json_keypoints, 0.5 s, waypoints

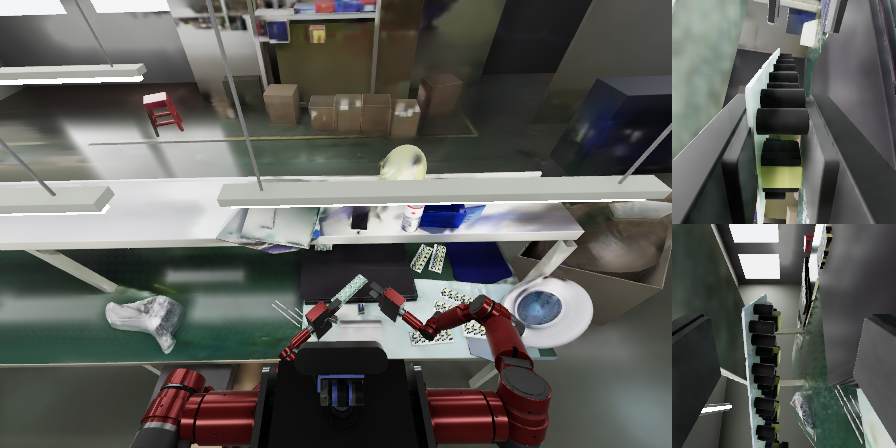R 507 -142 159, 71 71 0, 0 0 -100, 57. L 436 14 175, 71 -71 0, -10 -9 -99, 15. Camera -117 -2 1258, 68 1 -73, 0 -100 -2
{"right": {"points": [422.0, -226.8, 159.2, 507.0, -142.1, 197.6, 507.1, -142.2, 120.7]}, "left": {"points": [351.0, 98.7, 175.1, 434.0, 12.1, 157.1, 437.4, 15.3, 192.1]}}

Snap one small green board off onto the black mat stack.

{"right": {"points": [422.4, -226.9, 158.3, 507.5, -142.4, 196.6, 507.3, -142.0, 120.6]}, "left": {"points": [353.0, 96.8, 174.8, 437.7, 11.7, 164.6, 437.7, 11.7, 184.6]}}
